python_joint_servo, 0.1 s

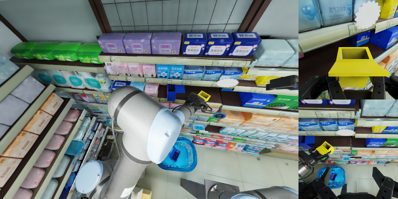R joints -72 -54 -111 -76 82 14, 375 -363 435, 50 1 -87, 2 -100 0, 88. L joints -122 -131 -116 44 85 1, 522 -204 119, 73 -56 -39, -60 -80 0, 63. Camera 68 1 765, 53 18 -83, 19 -98 -10
right.servo_j([-1.257, -0.937, -1.944, -1.326, 1.431, 0.240])
right.gripper.move(0.088)
left.servo_j([-2.127, -2.288, -2.029, 0.772, 1.490, 0.018])
left.gripper.move(0.063)

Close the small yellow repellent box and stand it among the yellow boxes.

left.servo_j([-2.030, -2.218, -2.102, 0.750, 1.237, 0.133])
left.gripper.move(0.023)
